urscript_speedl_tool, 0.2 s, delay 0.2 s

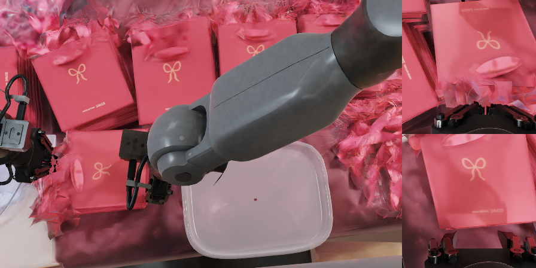R -85 1030 192, -21 98 3, 9 -1 100, 63. L -253 1031 210, 30 95 -2, -10 1 -99, 4. Camera 1066, 0 97 26, 100 0 0

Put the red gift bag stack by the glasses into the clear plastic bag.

speedl(in_tool([-0.006, 0.002, 0.015, 0.00, -0.02, 0.00]), a=5) # right
rq_move(77) # right
speedl(in_tool([-0.003, -0.001, 0.019, -0.02, -0.01, 0.01]), a=5) # left
rq_move(245) # left
